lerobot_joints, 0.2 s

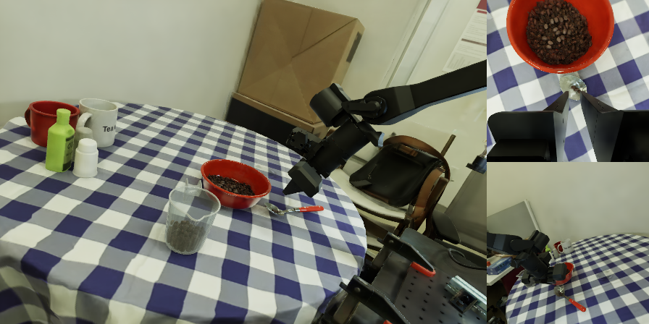R joints -20 121 81 -27 -9 -20, 454 -139 76, 42 1 -91, 3 -100 0, 14. Camera 364 431 338, 32 -87 -38, -85 -44 29
{"j1.pos": -20.2, "j2.pos": 120.8, "j3.pos": 81.0, "j4.pos": -27.1, "j5.pos": -9.0, "j6.pos": -20.0, "grip.pos": 17}

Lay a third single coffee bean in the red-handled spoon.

{"j1.pos": -20.4, "j2.pos": 120.2, "j3.pos": 80.7, "j4.pos": -27.7, "j5.pos": -9.1, "j6.pos": -20.5, "grip.pos": 16}
